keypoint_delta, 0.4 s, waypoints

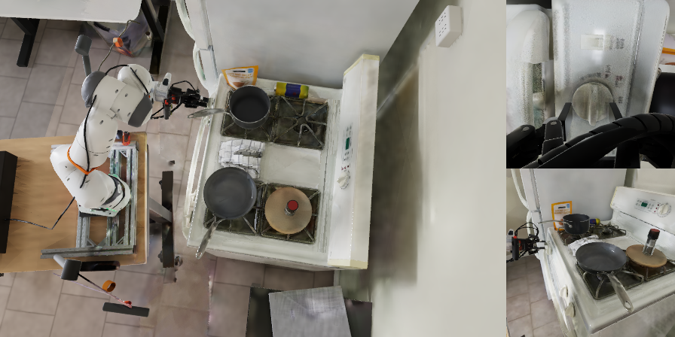R -215 1515 741, 97 21 -14, 22 -98 2, 45. Camera 1457, 0 96 27, 100 0 0

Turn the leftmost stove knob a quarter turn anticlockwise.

R452488508500503500501494500
